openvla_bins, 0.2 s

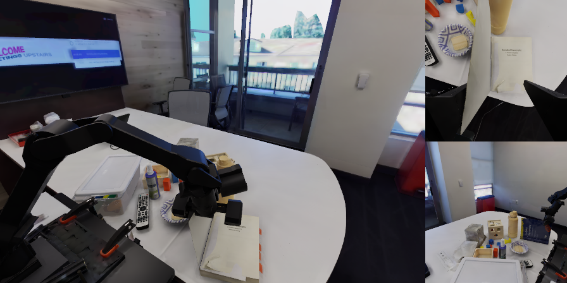R -7 229 564, 11 67 73, 98 7 -21, 86. Camera 648, -1 -90 -43

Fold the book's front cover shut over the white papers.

135 133 126 130 125 137 255
